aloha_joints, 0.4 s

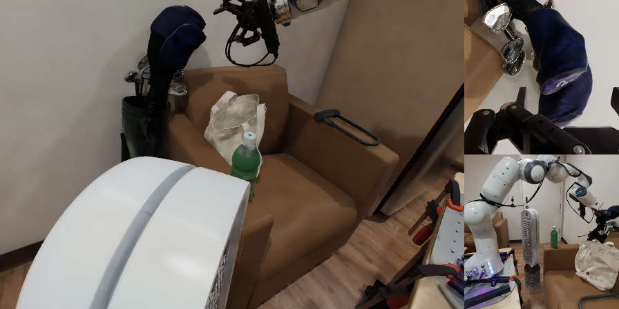R joints -9 39 25 -82 94 176 -47, 865 104 366, 84 35 -42, 20 53 83, 87. Camera 268 662 483, 53 -61 -59, -70 -71 9
[-0.158, 0.673, 0.434, -1.425, 1.638, 3.074, -0.818, 0.99]

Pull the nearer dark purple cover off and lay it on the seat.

[-0.129, 0.739, 0.434, -1.320, 1.660, 3.121, -0.798, 1.00]
